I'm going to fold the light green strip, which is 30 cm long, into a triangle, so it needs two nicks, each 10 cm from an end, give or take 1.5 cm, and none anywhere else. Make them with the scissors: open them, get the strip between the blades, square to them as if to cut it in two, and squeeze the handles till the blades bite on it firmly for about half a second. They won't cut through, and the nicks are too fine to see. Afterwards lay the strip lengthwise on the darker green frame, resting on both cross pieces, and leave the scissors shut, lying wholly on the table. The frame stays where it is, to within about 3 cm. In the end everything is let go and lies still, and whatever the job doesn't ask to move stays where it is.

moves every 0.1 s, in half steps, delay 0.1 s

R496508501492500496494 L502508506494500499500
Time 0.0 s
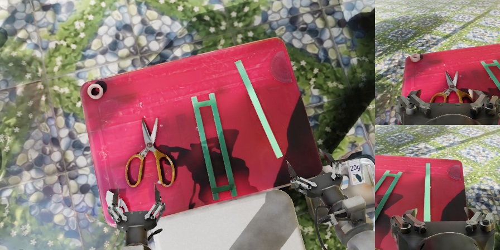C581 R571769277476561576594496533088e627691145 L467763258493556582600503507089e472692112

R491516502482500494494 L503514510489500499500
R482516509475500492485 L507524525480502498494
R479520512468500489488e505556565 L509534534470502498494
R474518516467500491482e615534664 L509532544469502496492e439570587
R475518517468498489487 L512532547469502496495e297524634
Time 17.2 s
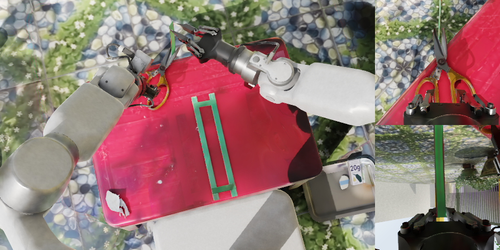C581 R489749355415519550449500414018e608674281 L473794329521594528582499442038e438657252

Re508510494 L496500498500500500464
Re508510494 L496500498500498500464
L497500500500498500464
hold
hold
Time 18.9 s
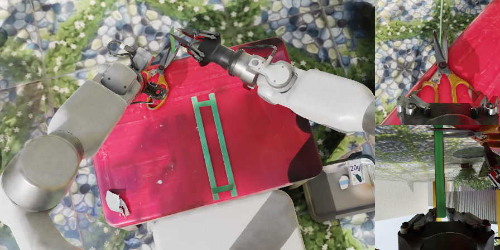C581 R489759355414516549451500413018e605686276 L473795331520594528582500443086e440658253

R507548505501502502490 L504502499
R504540502 L504500499
R503540498
R503530500e483536472
R501522502501502502490e488534472
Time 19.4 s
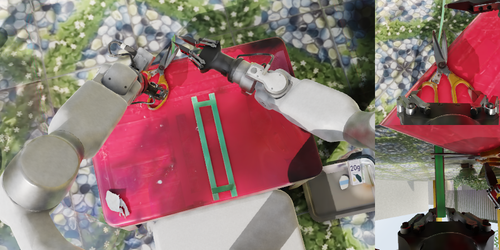C581 R489770355414515549451500413018e598695271 L474795331520594528582500443086e440658253

R503520500 L499498498500500500477
R502520496 L496496495500500500477
R499516496 L493494495500500500483
R498514497 L492496496500500500495
R499508498e499516483 L489496493500500500481
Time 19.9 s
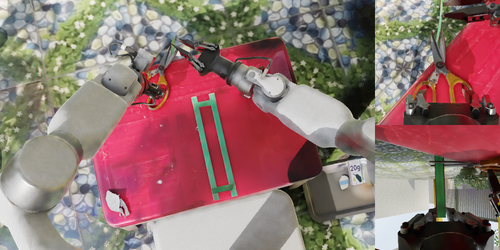C581 R489774354414514550450500413018e595700267 L474794330521594528582499443065e439658253

R501504502e505516483 L487498490500500500482
R504504502 L488498494501500502460
R503506500 L493498498501500502460
R502506499 L497498500500500500462
R502506499 L497498500500500500463
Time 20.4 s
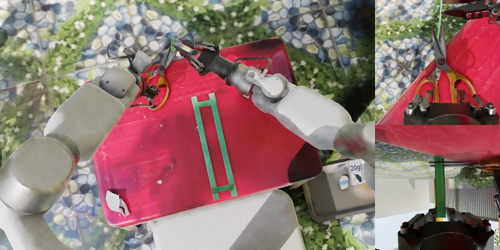C581 R489774355414513550450500414018e595701265 L473794329520594528582500443038e438657252

R502506499 L497498500500500500463
R502504499 L496500501500500500463
R502504499
R502504499
R502504499
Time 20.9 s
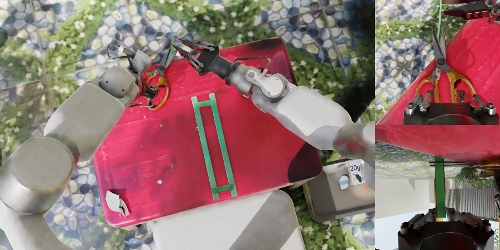C581 R489774355414513550450500414018e595702265 L473794329520594528582499442037e438657252

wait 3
L501500502500500500522
L502502506500500500522
L506504508500500500538
R497488502 L511506507500500500525
R502484512 L512508503499500498525
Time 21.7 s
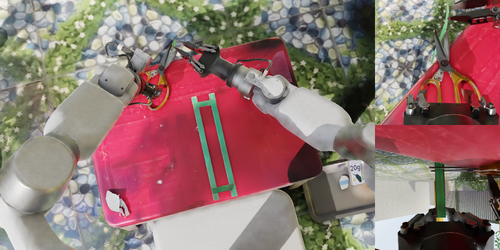C581 R489776354415515550450500414018e595702265 L472794330520594529582500443068e438657252

R509484521e503504495 L511506504499500498515
R521468539e518496501 L510504503500500500508
R530456548499502498490 L508502501
R520462535 L507502499
R509444524 L508500497500500500479
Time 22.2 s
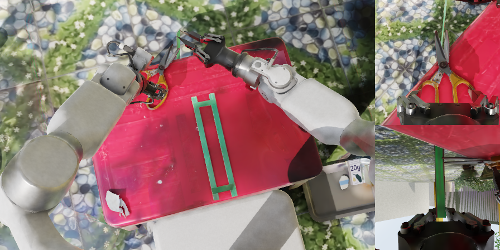C581 R494770361415516550450500413018e598700266 L473795331520594529582500443087e439658253

R503436513 L506498495499500498479
R505418519500500500490e553476506 L505496493499500498485
R499444511e533490499 L498496497
R494440505 L496498498500500500477
R497436502 L498498497500500500478
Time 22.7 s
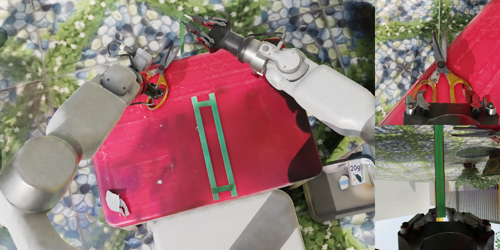C581 R495757364415517549450500413018e608695268 L473794330521594528582499443063e439658253

R498416507 L496498495500500500485
R495436504 L498498497
R494440499500500500490 L499498498501500502472
R498432504 L498498501501500502473
R495412507 L500500500500500500481
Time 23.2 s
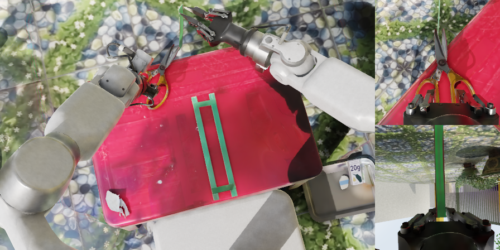C581 R495743364415519549450500413018e616690269 L473794330521594528582499443033e438657252

R495436504 L500500500500500500490
R499442498497502500490 L500500500500500500472e507494505
R502432496495504497490 L500500500500500500472e507494505
R499416496496502498490 L500500500498502501472
R501426479487506493490 L501494494
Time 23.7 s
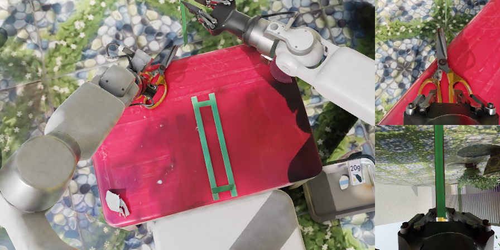C581 R495727364416522550448499414017e623683270 L473794330521594528582499443029e438656252

R509438463478514485490 L500490490
R503452449476514483490 L489486470
R502476445475512484490 L480486452
R507500448473514483490 L479494435
R509506454473516483490 L482500430
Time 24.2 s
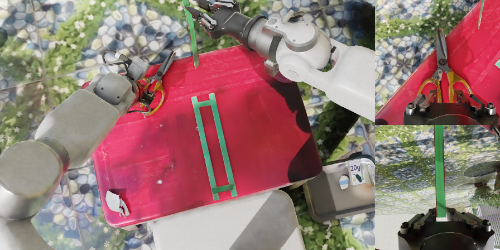C581 R499720355429546553436489424017e629677271 L471792323520594528582500442029e433653250

R500496472485508491490 L490502452
R498502468485506491490 L494506469e479502481
R511520463476514483490 L493506478e482506484
R505522452473516483490 L493510478
R504524453473516483490e470480526 L496512485
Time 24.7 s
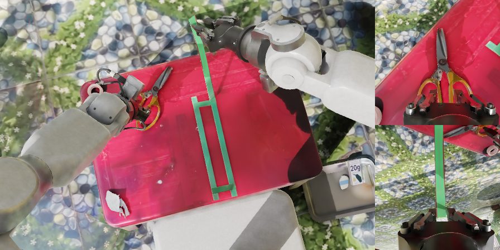C581 R503725345444566549425484435017e625677273 L468793313520594528582499442029e427651244

R508532455472514481490e469468532 L499506496500498500518
R510534458474514480490 L498504497500498500518
R513544459474516480490 L498494497500500500515
R511548456474516480490e457478526 L498486497500500500505
R513552459472516481490e457470529 L495468497
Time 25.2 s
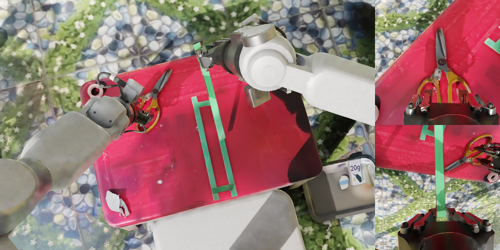C581 R505736333463586536414484452017e616674278 L468793312521594528582499442044e426651243

R515550465474516480490 L491456492
R511532481484510487490 L493468495
R505534478486510488490 L487468480499498498511
R512548470478514485490e461472521 L476462463499498498511
R506538475483510488490e466462522 L475468472500498500507
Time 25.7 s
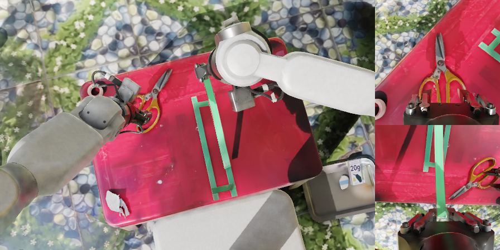C581 R508747323480596520407488465017e607671283 L466784309521594528582499442051e422645240

R513536487486512486490 L478470469498500501512
R513550472479514483490 L476464460498500501511
R509546473483510488490e463486511 L475468466500498500508
R510552484487510490490e467482511 L484478474499500498507
R511558491488508489490 L488484479499500498505
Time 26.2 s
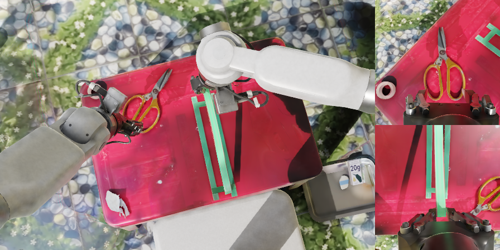C581 R510759317493600505403494476017e597668286 L461776302520594529582500442066e415637232

R504552489488506492490 L488488484
R503558498493504495490 L494496489
R499566508e473510498 L498500494
R501564504e476508499 L496502495
R506558511 L496502495
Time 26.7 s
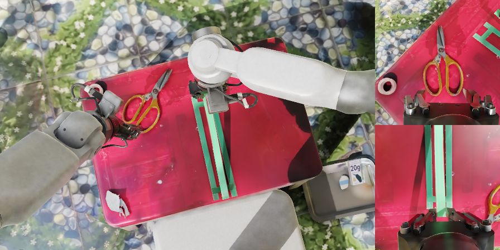C581 R510774316497600500402497479017e590670286 L459774300521594528582499442069e413635229

R499552511
R501550504
R501530504 Le506492508
R501524504 Le507490509
R497524502
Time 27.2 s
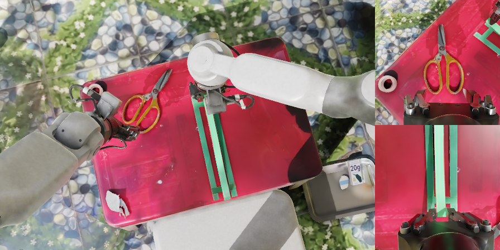C581 R511785318498600500402498480017e585674284 L459774299521594528582499443069e414635229

R499524498
R500518500
R500514500
R498512501e491494502
R499514498e490494503
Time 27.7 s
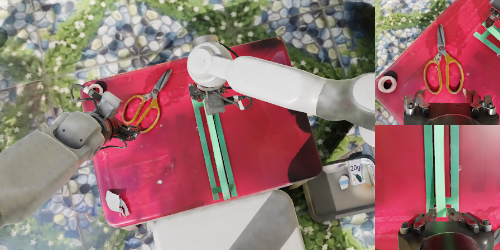C581 R511790318498600500402498479017e583676283 L459774299521594528582499443069e414634230

R498512504
R498508504
hold
hold
hold
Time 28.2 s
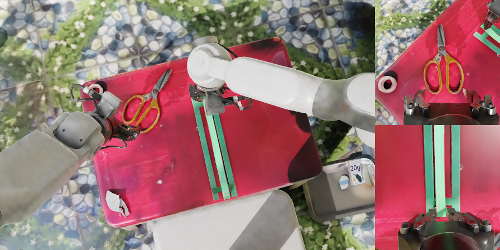C581 R511792319498600500402498480017e581676283 L459774299521594528582499443069e414634230

hold
R495502497
R492502496
R493502498500500500515
R498500501500502500515
R501500502500502500512
hold
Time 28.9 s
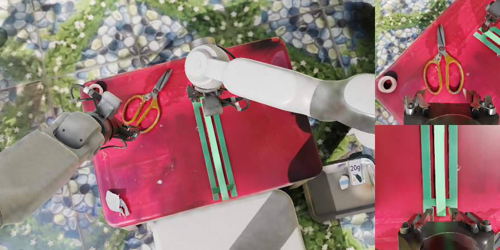C581 R509792318498600500402498480028e580676283 L459774299521594528582499443069e414634230

hold
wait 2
R500480500
R500460500
R505424506501500502524
R513400507501498502524
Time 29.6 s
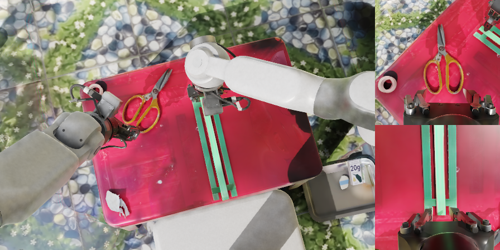C581 R510787318498600499402498480034e583674284 L459774299521594528582499443069e414634230

R512406508501498502532
R509422505501498502520
R506458501501498502512
R501484504
hold
